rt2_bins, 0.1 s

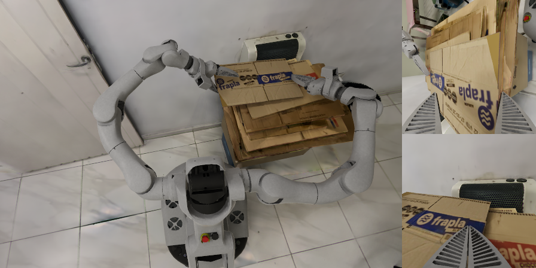R 519 -498 897, 79 45 -42, 44 -89 -13, 0. L 489 -148 920, 7 -74 -67, -7 67 -74, 120. Camera -195 30 1735, 46 -3 -89, -8 -100 -1

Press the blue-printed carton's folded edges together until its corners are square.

0 128 123 129 128 128 128 255 128 128 128 128 128 128 0
